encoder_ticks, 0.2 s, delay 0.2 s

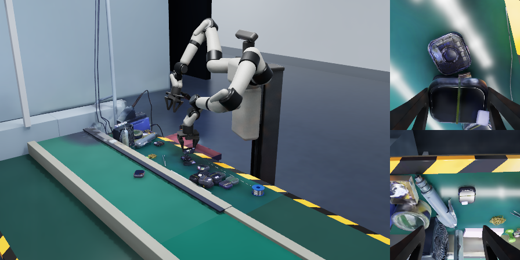R joints -5 138 -19 -148 -80 -19 1, 305 -312 182, 29 10 -95, -35 94 -1, 56. L joints -51 29 -83 -116 1 75 -44, 315 20 67, -1 1 -100, -100 6 1, 55. Camera 900 1768 842, -31 -89 -34, -94 33 0
1986,3623,1833,359,1133,1830,2063,56,1463,2375,1103,726,2062,2900,1549,55

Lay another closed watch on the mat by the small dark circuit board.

1986,3623,1833,359,1133,1830,2063,57,1576,2195,1210,845,2087,3063,1625,14
